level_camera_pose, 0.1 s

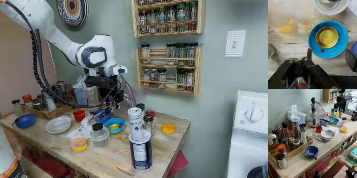R -139 366 738, -2 100 3, -84 -3 54, 60. Camera 526, -3 36 93, 100 9 0
R465591434498600503416497554060

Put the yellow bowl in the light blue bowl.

R462587431497600502416497554060
